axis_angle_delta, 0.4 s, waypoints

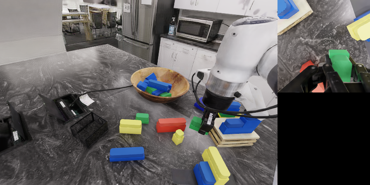R 354 179 125, -2 -3 -100, -7 100 -2, 32. Camera 386 580 496, 43 -69 -58, -83 -56 5

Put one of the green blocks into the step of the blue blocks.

position: -8.5 -10.0 2.6; rotation: 0.07 -0.01 1.00 28.6; gripper: 0.0
